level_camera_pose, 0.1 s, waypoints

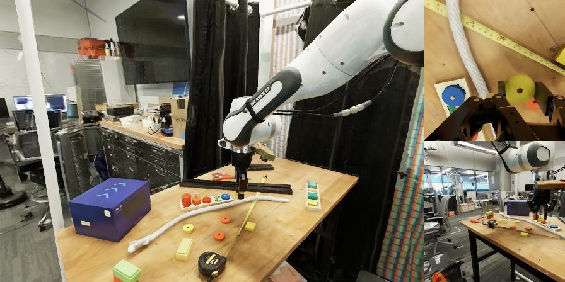R 92 385 696, -2 100 2, 1 2 -100, 35. Camera 470, -1 25 97, 100 3 0
R523596424498600502501502400035

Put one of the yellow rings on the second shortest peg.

R514596432500600500511500401021
